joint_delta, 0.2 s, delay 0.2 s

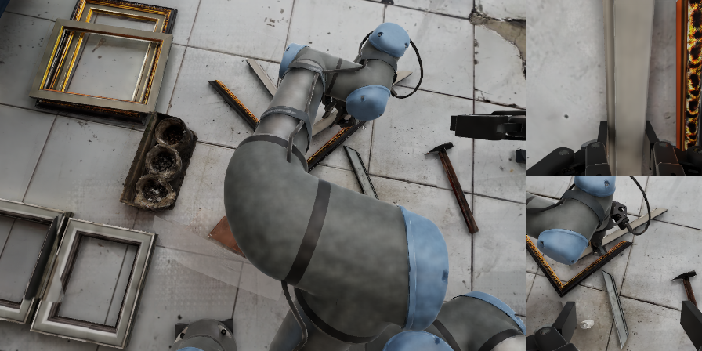R joints -72 -55 -112 -77 83 15, 376 -260 429, 47 1 -88, 0 -100 -1, 87. L joints -114 -132 -79 -67 96 35, 578 -165 17, -9 16 -98, -87 -50 0, 30. Camera 207 88 830, 26 -6 -97, -7 -100 4

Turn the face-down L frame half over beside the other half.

R490487508497511504466 L500505504492500500470
